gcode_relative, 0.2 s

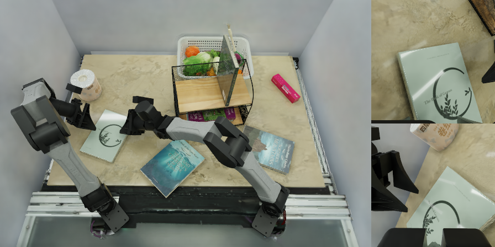R 279 276 69, 29 84 -45, 40 -54 -75, 0. L 305 416 65, 16 -65 -74, -53 -69 49, 69. Camera -158 14 939, 49 0 -87, 1 -100 1

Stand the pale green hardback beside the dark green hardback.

T1 G91 G1 X0.3 Y-0.2 Z0.2
T2 G91 G1 X0.0 Y0.0 Z0.0 A0.0 B0.0 C0.0 S68.3
